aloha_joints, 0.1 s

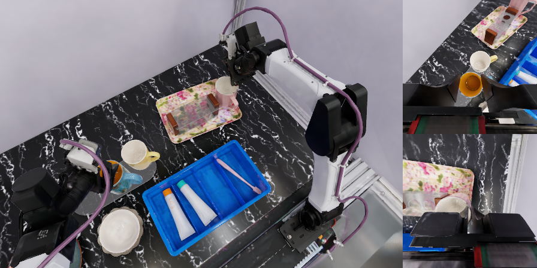R joints -9 122 106 -41 -3 -6, 510 -382 115, 55 -3 -84, -5 -100 1, 8. L joints -15 98 71 -3 30 24, 450 119 184, 60 -66 -44, -77 -62 -12, 56. Camera 153 2 757, 35 -24 -91, -56 -83 0
[-0.257, 1.716, 1.236, -0.059, 0.519, 0.411, 0.66, -0.161, 2.133, 1.849, -0.716, -0.051, -0.101, 0.09]

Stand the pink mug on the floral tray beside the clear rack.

[-0.257, 1.716, 1.236, -0.059, 0.519, 0.411, 0.66, -0.159, 2.115, 1.777, -0.653, -0.046, -0.100, 0.00]
